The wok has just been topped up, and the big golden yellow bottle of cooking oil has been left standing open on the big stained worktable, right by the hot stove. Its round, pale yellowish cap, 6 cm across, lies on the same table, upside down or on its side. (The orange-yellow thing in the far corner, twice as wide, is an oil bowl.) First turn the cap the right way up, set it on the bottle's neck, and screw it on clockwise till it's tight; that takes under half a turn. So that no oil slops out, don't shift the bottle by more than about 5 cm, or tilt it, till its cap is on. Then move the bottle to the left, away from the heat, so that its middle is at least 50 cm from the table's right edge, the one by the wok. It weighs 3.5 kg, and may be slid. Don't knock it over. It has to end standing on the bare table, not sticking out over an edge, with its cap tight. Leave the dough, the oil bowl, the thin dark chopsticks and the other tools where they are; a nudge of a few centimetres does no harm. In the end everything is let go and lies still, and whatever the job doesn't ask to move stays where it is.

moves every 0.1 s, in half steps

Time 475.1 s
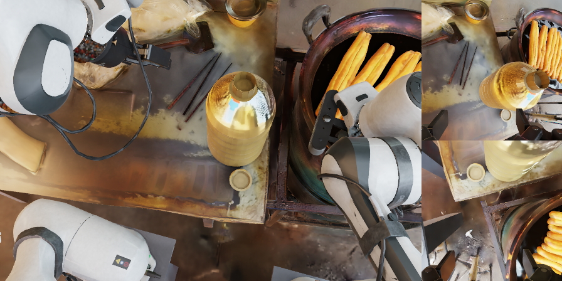C569 R570699316495600507529495595089e581611193 L474663352541587528589468469090e421618217

R474532503484444488500 L539482497485506485500
R472534504487444489500 L540482499487506484500
R468540504492444490500 L540482499487506484500
R464544506497442490500 L539482497487506484500
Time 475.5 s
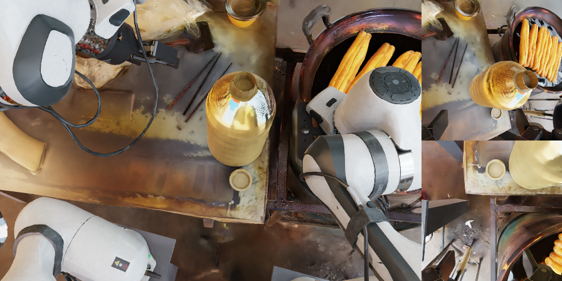C569 R566704315498600500505500600089e584608199 L479662352546586524587462469090e419616219

R460552506501442493500 L539482497487506484500
R456558503503442494500 L539482497487506484500
R454564500504442495500 L539482497487508484500
R456564499504440495500 L539482497487508484500
